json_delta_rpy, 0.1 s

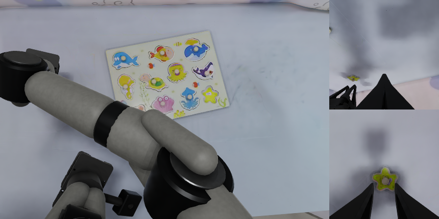R 454 208 46, 6 33 -94, 99 -17 1, 31. L 236 92 111, 18 29 -94, -87 49 -1, 0. Camera 292 -55 620, 14 -6 -99, -5 -100 6

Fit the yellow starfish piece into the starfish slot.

{"right": {"position": {"x": 1.0, "y": 0.4, "z": -3.8}, "grip": 0.36}}
